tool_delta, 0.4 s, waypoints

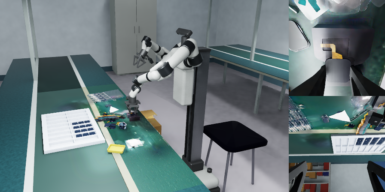R -64 488 2045, -52 83 -20, 34 -1 -94, 89. L -86 786 1784, 0 100 0, 95 0 32, 34. Camera 829, 0 34 94, 100 0 0

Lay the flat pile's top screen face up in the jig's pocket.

L495504505500500500497
